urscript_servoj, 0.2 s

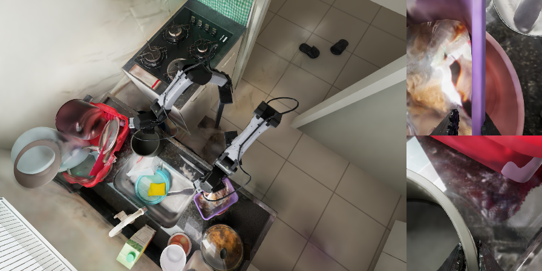R joints 30 128 96 -17 17 20, 524 46 76, 69 6 -72, 6 -100 -2, 11. L joints 44 59 36 -36 -12 28, 160 403 106, 22 50 -84, 37 -84 -40, 17. Camera 170 300 901, 0 -22 -98, -99 10 -2
servoj([0.5229, 2.2326, 1.6735, -0.2941, 0.2912, 0.3519]) # right
rq_move(225) # right
servoj([0.7687, 1.0252, 0.6329, -0.6305, -0.2118, 0.4930]) # left
rq_move(209) # left

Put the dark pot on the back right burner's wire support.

servoj([0.5265, 2.1913, 1.7026, -0.3155, 0.2924, 0.3549]) # right
rq_move(255) # right
servoj([0.7679, 1.0211, 0.6323, -0.6347, -0.2119, 0.4923]) # left
rq_move(146) # left
